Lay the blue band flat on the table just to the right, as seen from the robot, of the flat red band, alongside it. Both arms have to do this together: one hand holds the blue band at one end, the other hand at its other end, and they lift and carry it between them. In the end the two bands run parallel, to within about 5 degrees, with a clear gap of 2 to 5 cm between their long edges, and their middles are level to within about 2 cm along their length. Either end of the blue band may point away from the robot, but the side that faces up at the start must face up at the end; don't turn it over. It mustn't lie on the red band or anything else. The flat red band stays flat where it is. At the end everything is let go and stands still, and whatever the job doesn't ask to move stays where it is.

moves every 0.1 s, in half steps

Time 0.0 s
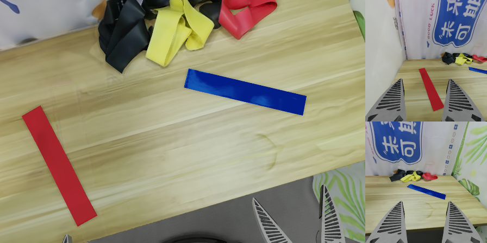C581 R550655239484544588598497519119e569634084 L433650218481541589598500521119e455633061 E500530

B505499501 E497499
B510498500
B514497500
B518496500
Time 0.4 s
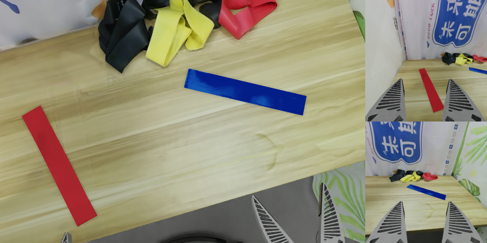C581 R550655240484544588598497519119e569634085 L433650219481541589598500521119e455633062 E500530

B520495500
B521495500
B521495500
B521494500
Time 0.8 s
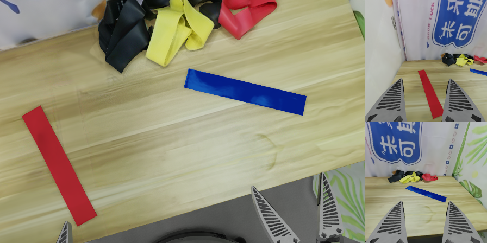C581 R549655246484544588598497519119e569634090 L433650224481541589598500521119e455633067 E500530

B521494500
B521494500
B521494500
B521494500
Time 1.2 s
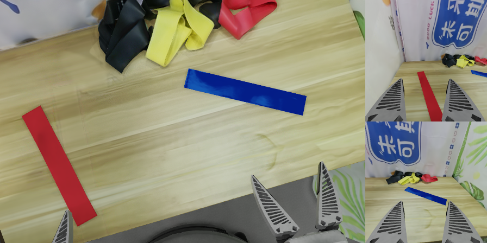C581 R549655251484544588598497519119e569634095 L433650229481541589598500521119e455633072 E500530

B521494500
B521494500
B521494500
B521494500
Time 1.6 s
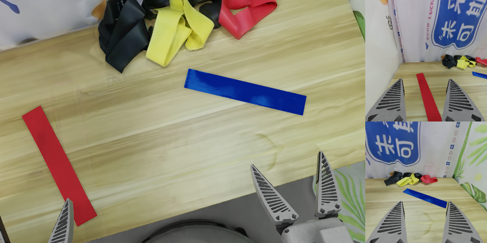C581 R549655255484544588598497519119e569634100 L433650234481541589598500521119e455633077 E500530

B521494500
B521494500
B521494500
B521494500
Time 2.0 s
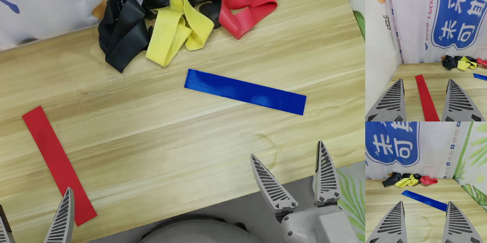C581 R550655260484544588598497519119e569634104 L433650238481541589598500521119e455633081 E500530

B521494500
B521494500
B520494500
B520494500
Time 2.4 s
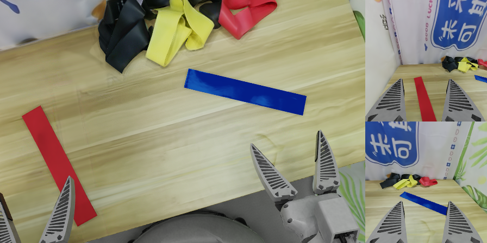C581 R550655265484544588598497519119e569634110 L433650244481541589598500521119e455633087 E500530

B520494500
B521494500
B521494500
B521494500
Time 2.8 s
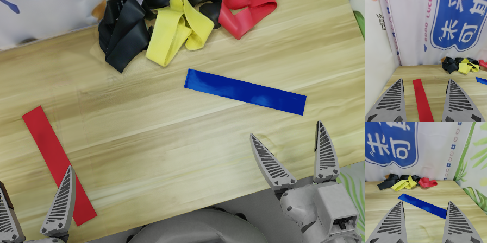C581 R550655270484544588598497519119e569634114 L433650248481541589598500521119e455633092 E500530

B521494500
B521494500
B521494500
B521494500
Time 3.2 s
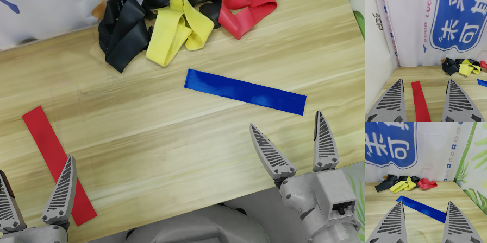C581 R550655275484544588598497519119e569634119 L433650253481541589598500521119e455633097 E500530

B521494499
B521494499
B521494500
B521494500
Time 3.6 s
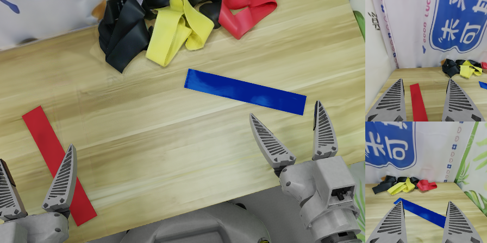C581 R550655279484544588598497519119e569634124 L433650258481541589598500521119e455633101 E500530

B521494500
B521494500
B521494500
B521494500
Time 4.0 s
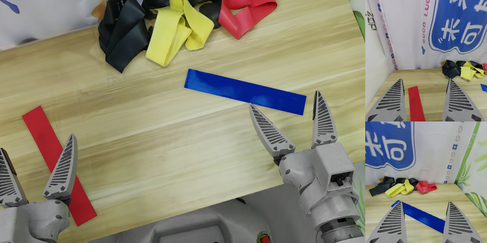C581 R550655285484544588598497519119e569634129 L433650263481541589598500521119e455633106 E500530

B521494500
B521494500
B521494500
B521494500
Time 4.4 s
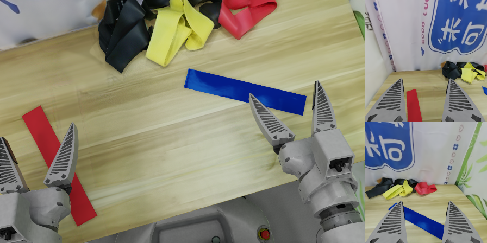C581 R550655290484544588598497519119e569634134 L433650268481541589598500521119e455633111 E500530

B521494500
B521494500
B521494500
B521494500
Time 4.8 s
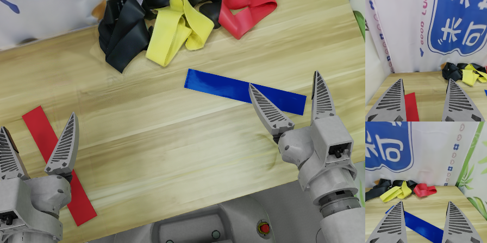C581 R550655295484544588598497519119e569634139 L433650273481541589598500521119e455633116 E500530

B521494500
B521494500
B521494500
B521494500
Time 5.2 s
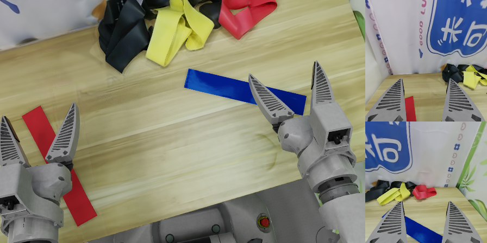C581 R550655300484544588598497519119e569634144 L433650278481541589598500521119e455633121 E500530

B521494500
B520494500
B520494500
B520494500
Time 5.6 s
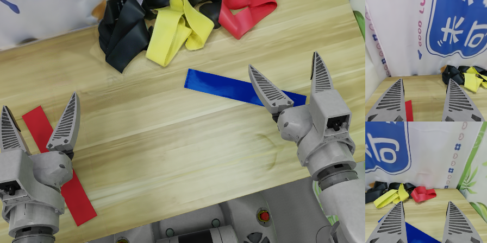C581 R550655304484544588598497519119e569634149 L434650283481541589598500521119e455633126 E500530

B521494499
B521494500
B521494500
B521494500
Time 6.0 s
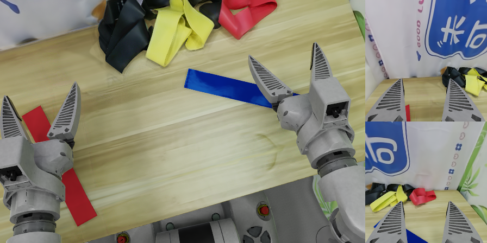C581 R550655309484544588598497519119e569634153 L434650287481541589598500521119e455633130 E500530

B521494500
B521494500
B521494500
B521494500
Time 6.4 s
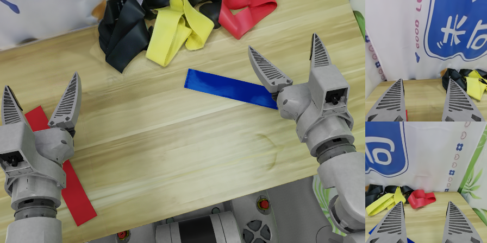C581 R550655314484544588598497519119e569634158 L434650293481541589598500521119e455633136 E500530

B521494500
B521494500
B521494500
B521494500
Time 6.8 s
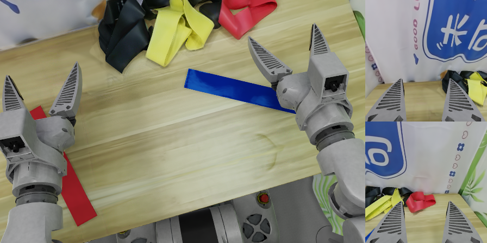C581 R550655319484544588598497519119e569634163 L434650298481541589598500521119e455633141 E500530

B521494500
B521494500
B521495500
B521495499
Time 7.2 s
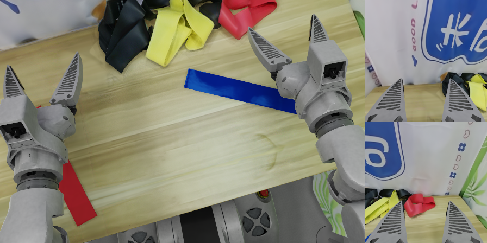C581 R550655323484544588598497519119e569634168 L434650302481541589598500521119e455633145 E500530

B521494499
B521494500
B521494500
B516495500
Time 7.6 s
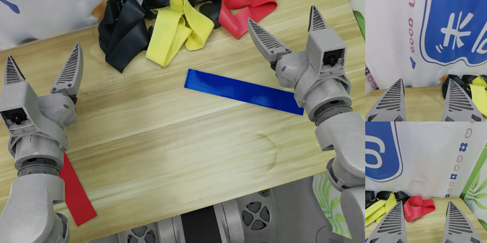C581 R550655329484544588598497519119e569634173 L434650307481541589598500521119e455633150 E500530

B511496500
B506497500
hold
hold
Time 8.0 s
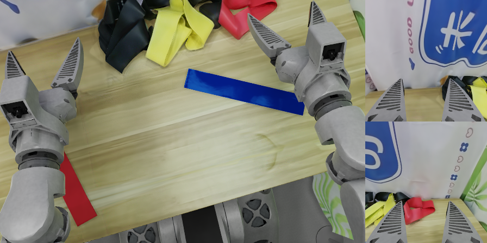C581 R550655331484544588598497519119e569634175 L434650309481541589598500521119e455633153 E500530

hold
L507500504e499498504
L532504513499504496500e500494512
L566508526496510491500e497486524
L593510533492512490500e496478538
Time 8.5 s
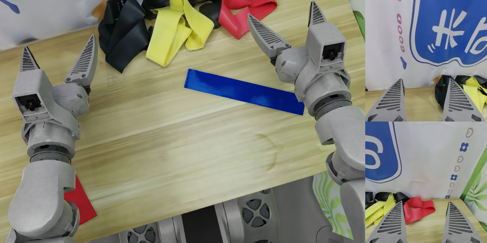C581 R550655331484544588598497519119e569634175 L443651312487543589599497517119e455631156 E500530

L615514536490514490500e495470546
L632518533488518489500e494464552
L636526525484518491500e494458558
L636530513479518494500e496450562
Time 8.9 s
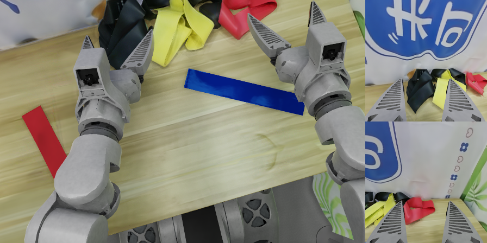C581 R550655331484544588598497519119e569634175 L473657318502553585599490504119e454624166 E500530

L631536498476520497500e496444562
L615538485473520503500e496440560
L593542472470516506500e496438558
L573542464472514509500e497438553
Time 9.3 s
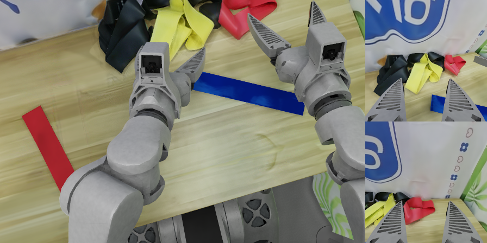C581 R550655331484544588598497519119e569634175 L496666314512567573599489494119e454614176 E500530

L547540459473514511500e497440544
L526536454475510513500e498444538
L509530457477508514500e499446535
L497524463481506512500e498452528
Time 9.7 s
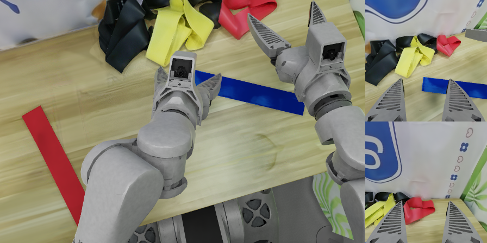C581 R550655331484544588598497519119e569634175 L505676302511582557599496486119e454602185 E500530

L488516469483504511500e498460522
L484510476488502508500e499470514
L490504488493502505500e500482508
L493502494e499492504
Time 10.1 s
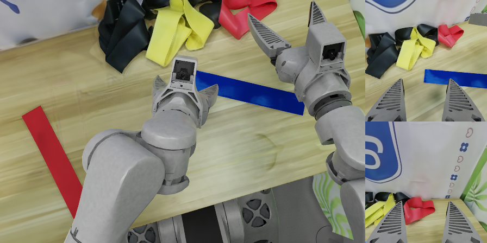C581 R550655331484544588598497519119e569634175 L503678298508586550599499484119e454597188 E500530

hold
hold
hold
hold
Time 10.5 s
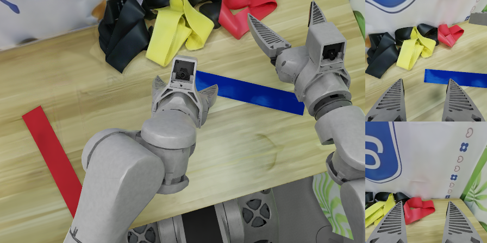C581 R550655331484544588598497519119e570634175 L503678298508586550599500484119e454597188 E500530

R506506491495494497460 L500500500500500500460
R509510484491488492460 L500500500500500500460
R517514475486482487460 L500500500500500500460
R519518467481478484460 L500500500500500500460
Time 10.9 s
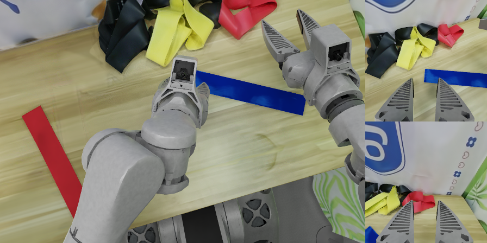C581 R552658326479552583595493529054e577633178 L503678298508586550599500484054e454596188 E500530

R529518467479476482463 L502500502500500500463e491484504
R529516467479476482487 L502500502500500500486e491480506
R535516466479476482500 L488496508
R536518464479476482500
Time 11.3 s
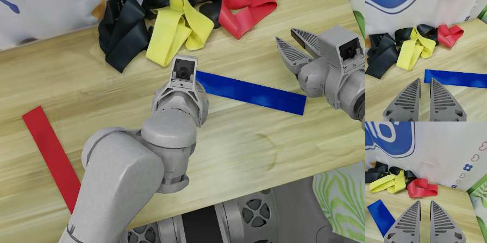C581 R555662318471567569587488548028e592628186 L503677298508586550599500484027e453594189 E500530

R539518467480476480500
R537518467480476480500 L502502500
R541514470481476482500 Le493480507
R540514471481476482500 Le491480506
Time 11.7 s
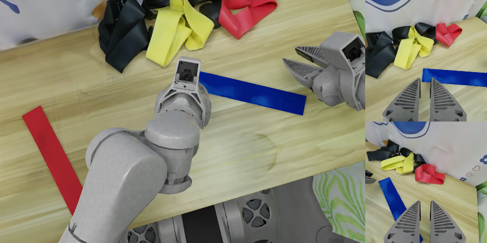C581 R560668310470580551574486566028e606619194 L504678298509586550599499484027e453593189 E500530

R540512473481476482500 L491494506
R538506475481476482500
R538504475481476482500 L502504498
R535502477483478482500 L502502498
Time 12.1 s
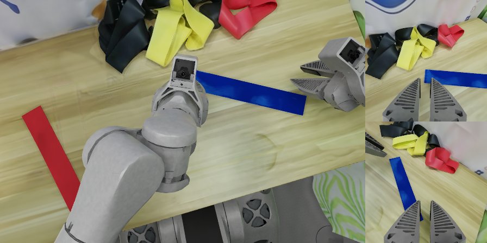C581 R565673302472590534560489579028e613609199 L503678299508586550599500484027e452592189 E500530

R535500480483478482500
R529502479485478485500 Le495484505
R519492496491486492500 Le493482505
R515496495491488492500e505462517 L493496507
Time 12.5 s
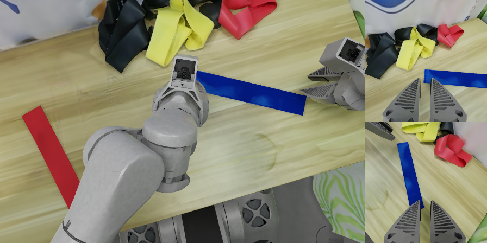C581 R571676296479596518547494588028e614600205 L503678299508586550599500484027e451590190 E500530

R515506487490486490500e504462519
R513494495493488493500
R509494496495490495500
R505500495496494497500
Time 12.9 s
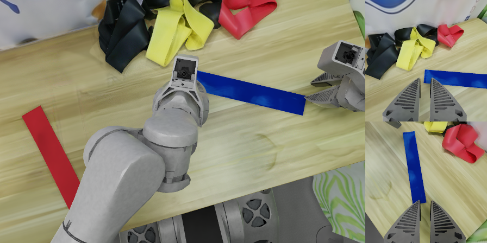C581 R573677293482598511539497592028e614595207 L503678299508586550599500484027e451590190 E500530

R503500496496494497500e502476509
R506504493495494495500e502472511 Le497486504
R510492502497494495500 Le497484505
R506494499497492495500 L493494507
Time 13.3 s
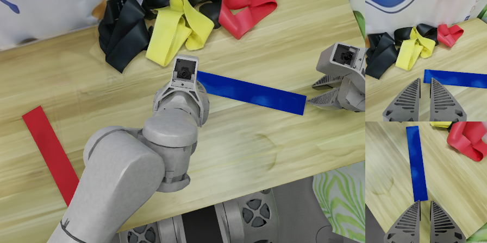C581 R575678291485599507535499594028e614591209 L503678299508586550599500484027e451588190 E500530

R504502493497492495500
hold
Re501486504
Re501486504
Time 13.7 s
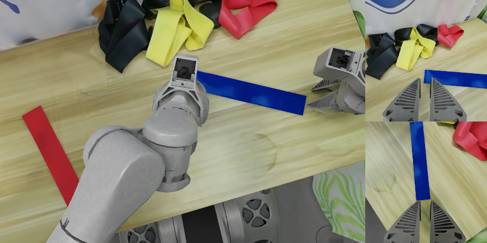C581 R575679290486599504533500594028e614590209 L503678299508586550599500484027e451588191 E500530

R503494507
R501496504
hold
Le494474507
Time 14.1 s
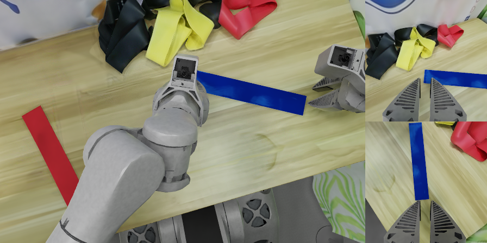C581 R575678291487599505533500594028e614589210 L504679298509587549599499484027e451587191 E500530

Le491446514
L489486512e493428517
L494486511e499422516
L489482516504496501500e505416517
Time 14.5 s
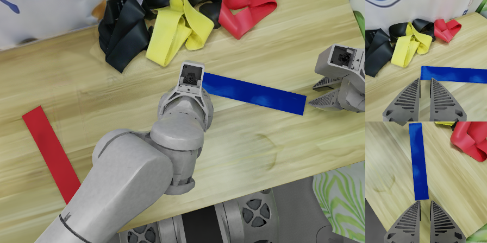C581 R575678291487599505533499594028e614589210 L505681296508587548598501481027e451577194 E500530

L482476521504494499500e511410515
L482476519505492497500e518408514
L477488514502492498500e528406512
L475502503500494500500e546400513
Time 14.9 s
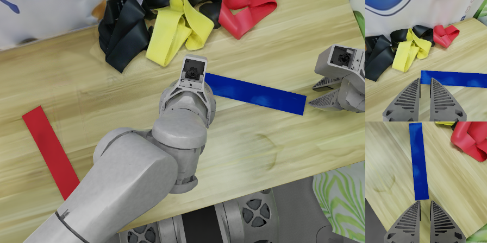C581 R575678291487599505533500594028e614589210 L507677298509586550598501481027e453568195 E500530

L471506500500492500500e563388513
L465504503500492500500e579378512
L454504507500490502500e588378510
L443504511500488502500e580388508
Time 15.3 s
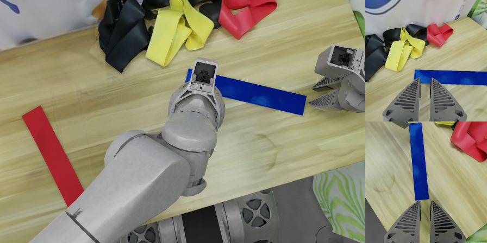C581 R575678291487599505533499594028e614589210 L512678297511586549598499479027e456564196 E500530

L432502515502486502500e571396504
L420498521501484504500e563406503
L411496525503484505500e553414501
L405494528503482505500e545424499
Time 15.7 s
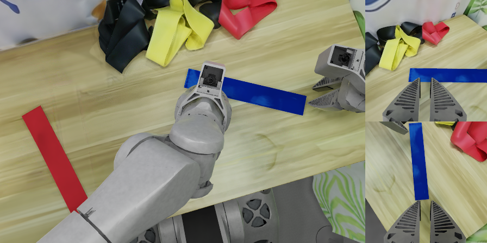C581 R575678291487599505533499594028e614589210 L515679295513587548597498477027e461559197 E500530

L402492531505482505500
L400492533505482505500
L412500523501482504500e529448498
L422506515499484504500e533452499
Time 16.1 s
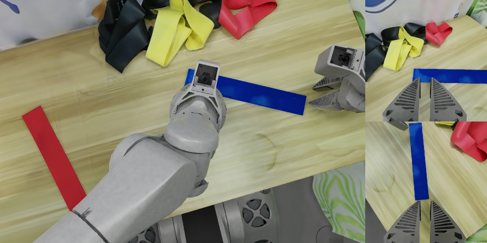C581 R575678291487599505533499594028e614589210 L513679296512587548597499478027e462556197 E500530

L426496522502484502500
L419490528504484503500
L416496524504484503500e509468498
L414500521504482503500e509470498
